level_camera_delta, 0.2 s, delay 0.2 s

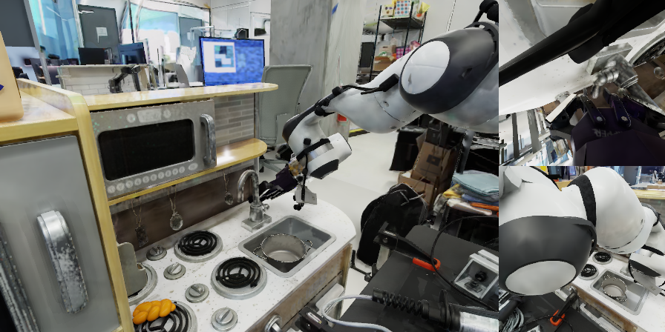R 18 438 836, -75 64 17, -54 -45 -72, 44. Camera 489, 0 35 94, 100 0 0

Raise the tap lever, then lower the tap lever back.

R502493499506495499456
